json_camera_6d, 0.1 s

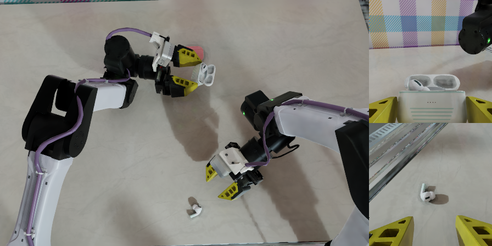R 70 136 747, -70 66 26, -57 -74 35, 38. L 26 -118 827, 98 14 -11, -18 89 -42, 59. Camera 795, -1 -42 -91
{"right": {"position": [0.070, 0.136, 0.747], "rotation": [-0.427, -0.093, -0.899, -0.571, -0.744, 0.348], "gripper": 0.038}, "left": {"position": [0.026, -0.118, 0.827], "rotation": [-0.037, -0.437, -0.899, -0.176, 0.888, -0.425], "gripper": 0.059}}

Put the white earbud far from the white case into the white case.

{"right": {"position": [0.067, 0.145, 0.743], "rotation": [-0.402, -0.130, -0.906, -0.577, -0.732, 0.361], "gripper": 0.038}, "left": {"position": [0.026, -0.118, 0.827], "rotation": [-0.037, -0.436, -0.899, -0.176, 0.888, -0.424], "gripper": 0.046}}
